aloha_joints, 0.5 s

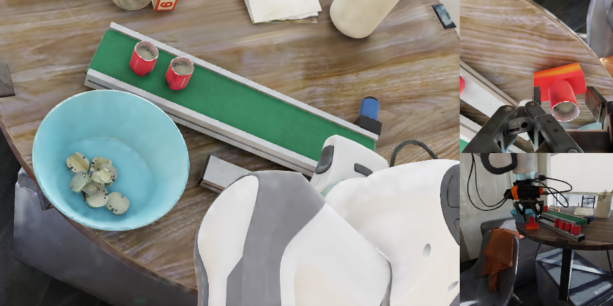R joints -8 -6 -25 -125 13 128 -63, 489 -264 54, 22 10 -97, -41 91 0, 54. Camera 298 0 711, 40 -34 -85, -14 -94 31
[-0.133, -0.098, -0.431, -2.177, 0.224, 2.229, -1.096, 0.61]

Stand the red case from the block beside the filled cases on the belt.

[-0.125, -0.100, -0.430, -2.168, 0.240, 2.225, -1.100, 0.60]
